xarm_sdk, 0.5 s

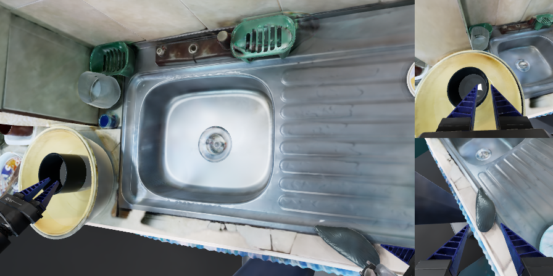R 126 -256 51, 23 56 -80, 85 -52 -12, 73. L 233 498 162, 71 -14 -69, -20 -98 0, 32. Camera 306 -202 696, 8 42 -90, 4 -91 -42
right.set_servo_cartesian([125.7, -255.8, 51.2, -171.3, -36.4, 53.5])
right.set_gripper_position(601)
left.set_servo_cartesian([232.7, 498.5, 162.4, -179.8, -46.7, -11.5])
left.set_gripper_position(266)

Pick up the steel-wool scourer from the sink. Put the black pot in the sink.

right.set_servo_cartesian([136.5, -240.9, 40.3, -170.5, -38.2, 56.3])
right.set_gripper_position(594)
left.set_servo_cartesian([238.5, 490.5, 144.2, -179.7, -46.7, -11.5])
left.set_gripper_position(262)
